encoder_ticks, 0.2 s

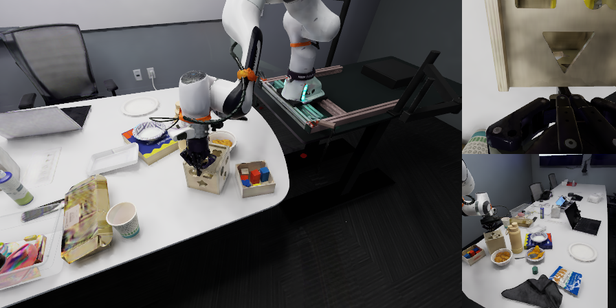R joints 19 46 10 -97 -7 149 -22, 614 335 126, 7 10 -99, -79 61 1, 0. Camera 710 888 732, -27 -68 -68, -93 36 0
2264,2571,2158,944,1967,3748,1798,0

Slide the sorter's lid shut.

2258,2555,2162,917,1968,3772,1795,0
